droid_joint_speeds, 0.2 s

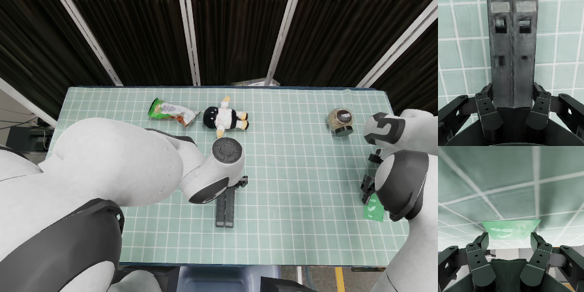R joints -11 48 -18 -97 -3 94 -64, 372 -510 17, -78 12 -62, -15 -99 0, 64. L joints 2 16 -29 -149 22 162 -96, 369 19 30, 0 -3 -100, 8 -100 3, 57. Camera 167 24 852, 39 4 -92, 12 -99 0

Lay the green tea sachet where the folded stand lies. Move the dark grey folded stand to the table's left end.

[0.03, -0.12, -0.01, -0.07, -0.01, -0.06, 0.01, 0.25, 0.24, -0.48, -0.32, -0.12, -0.77, -0.26, 0.62, 0.80]
